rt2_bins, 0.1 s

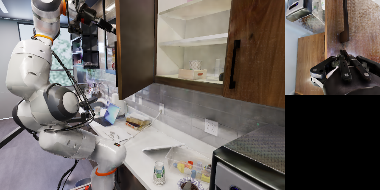R 114 52 909, 82 -31 -48, 37 93 3, 2. Camera -175 -700 786, 48 85 -21, 87 -49 0

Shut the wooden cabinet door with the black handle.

0 136 120 128 128 128 130 250
